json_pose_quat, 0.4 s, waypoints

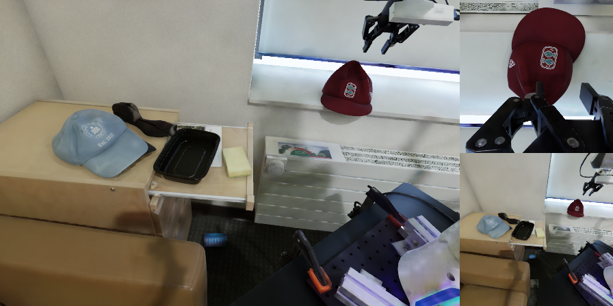R 472 -410 218, 30 -25 -92, 64 76 0, 46. Camera 64 394 418, 63 -45 -63, -54 -84 5
{"arm": {"position": [0.472, -0.410, 0.218], "rotation": [0.185, 0.336, 0.921, -0.067], "gripper": 0.046}}

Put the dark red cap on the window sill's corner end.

{"arm": {"position": [0.494, -0.438, 0.210], "rotation": [0.204, 0.348, 0.912, -0.075], "gripper": 0.047}}
